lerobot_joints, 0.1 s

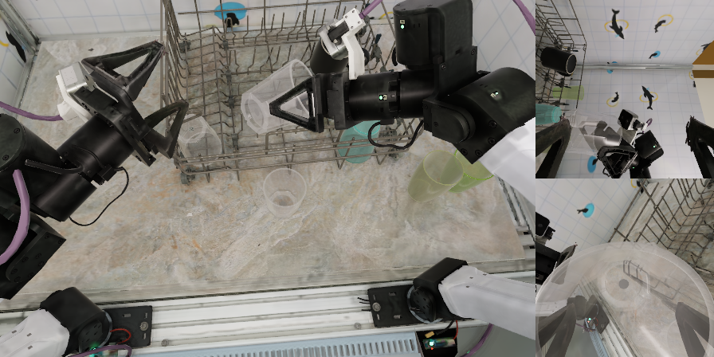R joints 26 67 67 -34 -40 23, 250 -62 302, 30 85 -43, 56 -52 -64, 81. L joints -40 45 42 6 2 -92, 248 94 362, 76 -65 5, -2 6 100, 96. Camera -48 -4 686, 44 -4 -90, -8 -100 0
{"right_j1.pos": 26.1, "right_j2.pos": 66.8, "right_j3.pos": 66.7, "right_j4.pos": -33.7, "right_j5.pos": -39.9, "right_j6.pos": 22.9, "right_grip.pos": 84, "left_j1.pos": -40.1, "left_j2.pos": 45.3, "left_j3.pos": 42.4, "left_j4.pos": 6.0, "left_j5.pos": 1.8, "left_j6.pos": -91.7, "left_grip.pos": 100}

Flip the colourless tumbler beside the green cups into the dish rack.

{"right_j1.pos": 24.4, "right_j2.pos": 70.4, "right_j3.pos": 68.9, "right_j4.pos": -15.0, "right_j5.pos": -47.7, "right_j6.pos": 33.3, "right_grip.pos": 64, "left_j1.pos": -43.3, "left_j2.pos": 46.1, "left_j3.pos": 42.6, "left_j4.pos": 8.8, "left_j5.pos": -3.6, "left_j6.pos": -94.7, "left_grip.pos": 100}
